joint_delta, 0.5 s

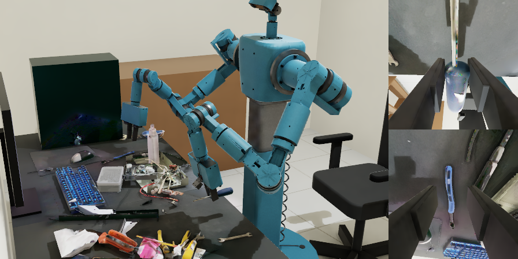R joints 142 -86 59 85 31 -117 13, 528 -323 85, 16 8 -98, -43 90 0, 32. L joints -126 -71 134 -110 -60 125 -72, 390 344 91, -27 -3 -96, 12 -99 0, 24. Camera 939 1681 863, -32 -88 -34, -94 34 0

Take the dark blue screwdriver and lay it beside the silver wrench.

R489494502483483516485499 L598604483472549438656476
